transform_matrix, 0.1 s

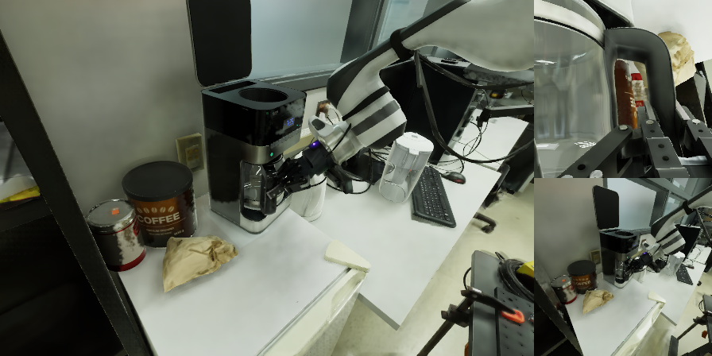R 691 85 287, 47 67 -58, -76 64 12, 19. Camera 419 514 658, 46 -69 -55, -80 -59 7
matrix: -0.448 -0.760 0.471 0.691 -0.383 0.639 0.667 0.085 -0.808 0.119 -0.577 0.287; gripper: 0.019

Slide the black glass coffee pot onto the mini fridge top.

matrix: -0.417 -0.789 0.451 0.679 -0.404 0.605 0.686 0.080 -0.814 0.104 -0.571 0.294; gripper: 0.000
